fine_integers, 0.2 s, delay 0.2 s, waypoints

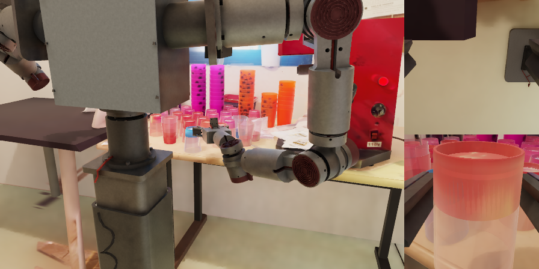R 394 -53 119, 86 50 -13, 50 -86 0, 60. L 308 471 184, -3 1 -100, 0 -100 -1, 82. Camera -682 -428 456, 89 33 -30, 34 -94 -1
39446,-5299,11864,-20646,-5531,-18015,6021,30759,47068,18398,-31310,-67,507,8203

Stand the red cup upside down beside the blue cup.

41591,-5329,10280,-20666,-5572,-18115,5375,30753,47054,18385,-31313,-66,510,8203
